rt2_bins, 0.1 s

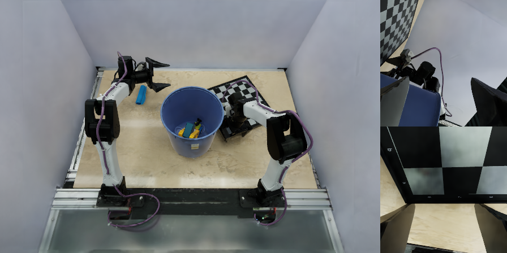R 291 -211 25, 5 7 -100, 37 -93 -4, 86. L 517 117 213, 41 -88 -23, 48 0 88, 86. Camera -157 16 958, 48 -1 -88, 0 -100 1

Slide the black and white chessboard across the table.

0 142 123 127 128 128 127 0 128 128 128 128 128 128 0
